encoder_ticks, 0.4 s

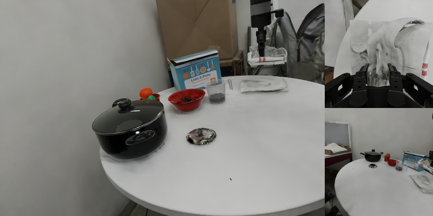R joints -222 -40 66 -116 -90 112, 668 -421 155, 0 0 -100, -44 90 0, 33. Camera 225 455 365, 76 -52 -38, -62 -75 -22
-478,1593,2798,730,1024,3319,33

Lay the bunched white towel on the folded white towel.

-478,1603,2788,727,1023,3320,0
